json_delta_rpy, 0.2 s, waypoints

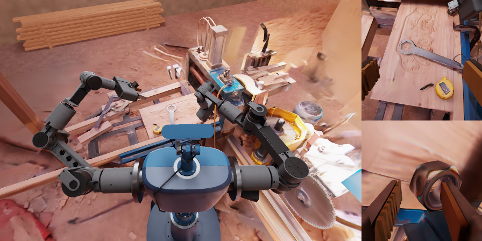R 536 -186 37, 32 -35 -88, 66 -59 47, 29. L 481 219 282, 36 -67 -65, -88 -48 0, 65. Camera -321 27 992, 65 -1 -76, -2 -100 0

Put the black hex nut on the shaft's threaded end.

{"right": {"position": {"x": -0.3, "y": -0.7, "z": -0.9}, "rotation": {"roll": -0.2, "pitch": 0.0, "yaw": 0.2}, "grip": 0.40}, "left": {"position": {"x": -0.9, "y": -2.2, "z": -0.4}, "rotation": {"roll": 0.3, "pitch": 0.1, "yaw": -0.2}, "grip": 0.97}}
